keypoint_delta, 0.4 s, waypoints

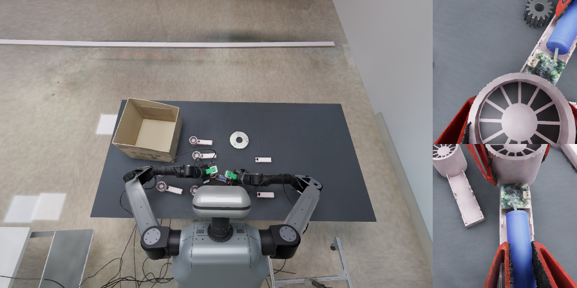R 86 1150 248, -67 71 19, 29 1 96, 19. L -9 1155 276, 56 82 14, 25 0 -97, 57. Camera 1246, 1 92 39, 100 -2 0

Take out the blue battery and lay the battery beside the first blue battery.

R518470496503499519492498483 L500500502488502539508502461
